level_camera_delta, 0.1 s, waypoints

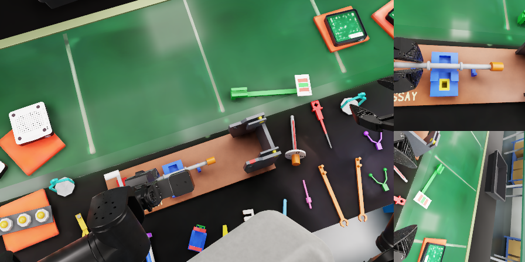R 383 899 368, -55 57 61, 76 4 65, 92. L -102 1083 195, 15 92 36, 32 30 -90, 10. Camera 1142, 0 96 29, 100 0 0

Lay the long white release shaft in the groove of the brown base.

L500504500501500500490
